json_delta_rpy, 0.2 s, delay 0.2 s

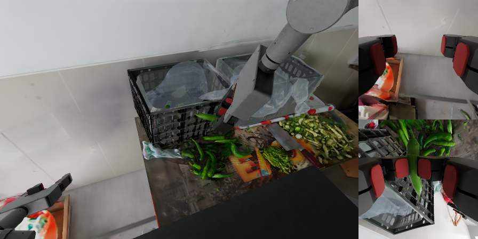R 501 -315 244, 32 9 -94, -75 64 -19, 2. L 704 437 -129, 74 4 -68, 4 -100 -2, 106. Base. Head -20 46. Camera 133 -20 710, 66 -24 -71, -34 -94 0

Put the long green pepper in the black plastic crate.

{"right": {"position": {"x": 36.9, "y": 28.4, "z": 30.6}, "rotation": {"roll": 1.3, "pitch": -1.5, "yaw": -5.0}, "grip": 0.01}, "base": {"forward": 0.0, "left": 0.0, "turn_left": -0.1}}
